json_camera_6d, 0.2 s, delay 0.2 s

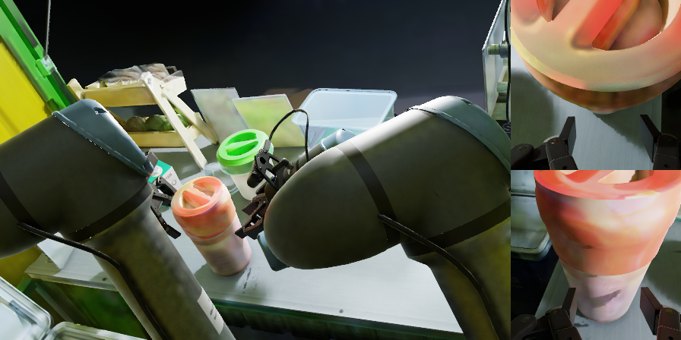R -24 111 1115, -61 48 63, 21 -67 71, 61. L -165 118 1162, 74 58 34, -20 67 -71, 60. Camera 866, -32 -73 -60
{"right": {"position": [-0.024, 0.111, 1.115], "rotation": [-0.768, -0.562, -0.307, 0.206, -0.671, 0.712], "gripper": 0.061}, "left": {"position": [-0.165, 0.118, 1.162], "rotation": [0.643, -0.456, -0.615, -0.202, 0.673, -0.711], "gripper": 0.060}}

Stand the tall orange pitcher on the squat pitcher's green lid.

{"right": {"position": [-0.027, 0.116, 1.121], "rotation": [-0.754, -0.576, -0.317, 0.208, -0.666, 0.716], "gripper": 0.060}, "left": {"position": [-0.159, 0.122, 1.165], "rotation": [0.629, -0.469, -0.620, -0.203, 0.671, -0.713], "gripper": 0.060}}
